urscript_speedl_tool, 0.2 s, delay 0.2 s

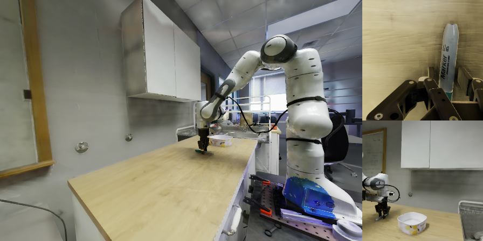R 149 274 817, 0 100 0, -57 0 -82, 38. Camera 286, 0 6 100, 100 4 0

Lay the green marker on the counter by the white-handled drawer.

speedl(in_tool([0.004, -0.001, 0.005, 0.00, 0.00, 0.00]), a=5)
rq_move(157)
